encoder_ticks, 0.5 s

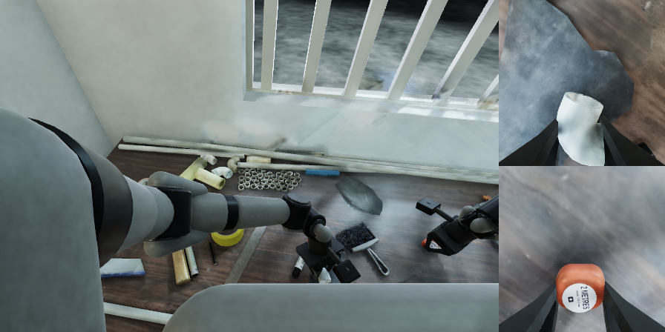R joints 1 67 -14 -92 19 42 -37, 393 -462 22, 14 8 -99, 50 -87 0, 36. L joints -35 4 -82 -71 -31 -2 -65, 315 -124 23, -32 -13 -94, -44 90 2, 32. Torso joints 680. Base. Camera 63 60 686, 70 0 -72, 0 -100 0
2061,2814,1885,997,2267,2522,1622,36,1648,2098,1120,1243,1695,2020,1307,32,680,0,0,2048

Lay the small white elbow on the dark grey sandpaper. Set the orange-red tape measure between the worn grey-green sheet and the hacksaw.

2061,2810,1884,1000,2265,2518,1622,0,1651,2095,1121,1246,1689,2017,1308,0,680,0,0,2048
